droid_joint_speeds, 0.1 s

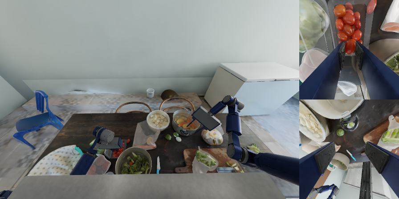R joints -61 79 112 -75 25 119 26, 522 -326 221, -7 47 -88, -66 -69 -31, 62. L joints -89 -103 116 -102 12 100 -23, 431 251 90, 10 -6 -99, 0 -100 6, 20. Torso joints 692. Base. Camera 115 -2 858, 76 -1 -65, -1 -100 0

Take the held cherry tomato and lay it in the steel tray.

[-0.66, 0.69, 0.69, -0.61, 0.46, -0.06, 0.66, 0.37, -0.11, -0.09, -0.32, -0.45, -0.75, 0.05, 0.38, 0.80, 0.000, 0.000, 0.000, 0.00]
